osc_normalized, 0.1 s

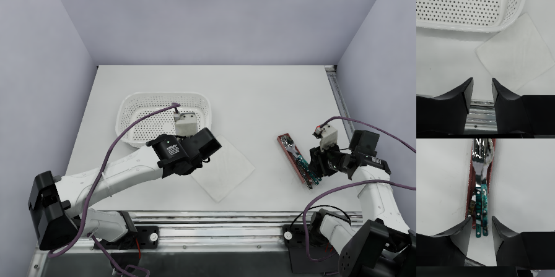R 224 -332 80, 57 29 -77, 47 -88 2, 35. L 213 105 161, 63 6 -77, 10 -100 0, 34. Camera -114 43 856, 50 -1 -87, -1 -100 0

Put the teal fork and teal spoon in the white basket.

[0.000, 0.000, -0.002, 0.000, 0.000, 0.000, 0.18, 0.000, 0.000, 0.000, 0.000, 0.000, 0.000, 0.20]
